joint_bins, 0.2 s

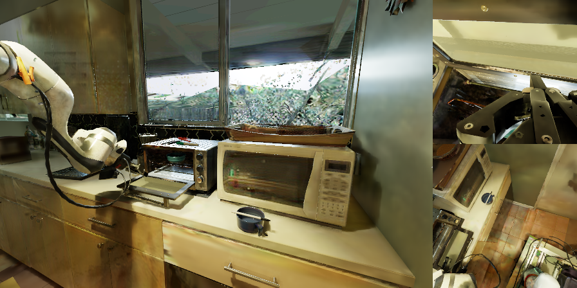R joints -1 1 19 -133 -88 151 92, 602 142 123, 72 -26 -65, 11 96 -26, 0. Camera 33 -602 431, 86 49 -17, 49 -87 0

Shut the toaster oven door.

129 111 128 109 117 129 144 0
